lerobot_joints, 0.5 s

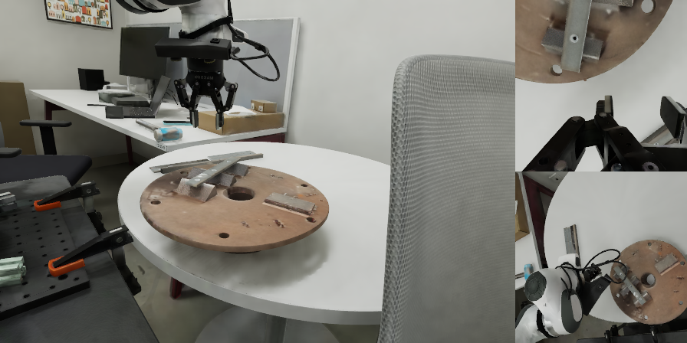R joints 3 -4 7 -151 2 152 -37, 440 86 169, 7 3 -100, -71 70 -3, 46. Camera 150 -499 298, 57 75 -34, 81 -58 9
{"j1.pos": 3.4, "j2.pos": -3.9, "j3.pos": 7.3, "j4.pos": -150.9, "j5.pos": 2.4, "j6.pos": 152.0, "j7.pos": -36.8, "grip.pos": 55}

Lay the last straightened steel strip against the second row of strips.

{"j1.pos": -5.3, "j2.pos": -11.1, "j3.pos": -0.1, "j4.pos": -155.7, "j5.pos": -0.1, "j6.pos": 145.3, "j7.pos": -38.5, "grip.pos": 55}
